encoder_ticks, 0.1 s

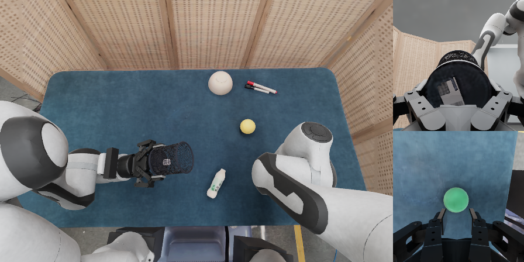R joints -4 -9 8 -163 5 140 36, 304 -230 98, -23 2 -97, -97 -14 22, 32. L joints 15 26 13 -153 -71 54 135, 298 137 267, 12 -86 50, -99 -13 0, 81. Camera 181 18 880, 34 5 -94, 11 -99 -1
1998,1941,2137,197,2104,3643,2461,32,2216,2341,2197,304,1244,2665,3588,81

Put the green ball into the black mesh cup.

1986,1967,2139,208,2068,3650,2483,32,2216,2341,2197,304,1244,2665,3588,41
